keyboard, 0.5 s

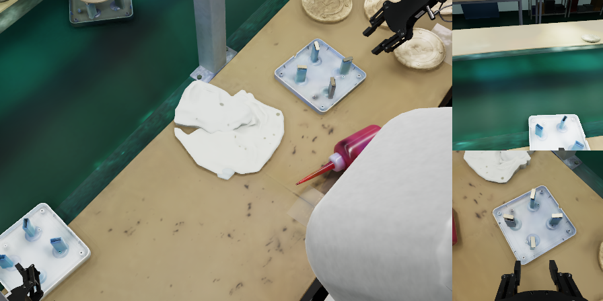R 296 863 746, -59 79 -15, -24 1 97, 40. L -327 803 226, -58 56 59, 72 2 69, 70. Camera 962, 0 87 49, 100 0 0

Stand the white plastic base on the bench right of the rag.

R> w1
